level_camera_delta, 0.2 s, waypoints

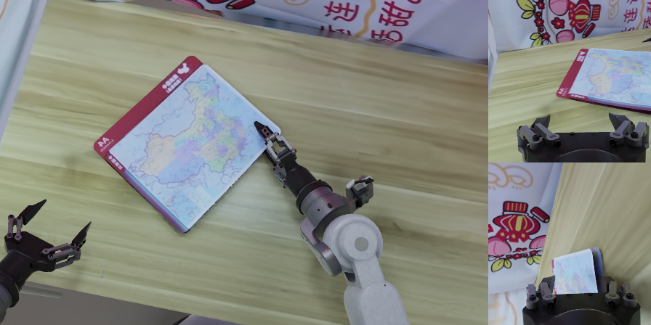R 33 1072 351, -48 43 76, 23 90 -37, 67. L -309 1012 190, 35 57 74, 90 1 -43, 90. Camera 1110, 0 96 27, 100 0 0

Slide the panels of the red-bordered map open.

R486502520499500500501
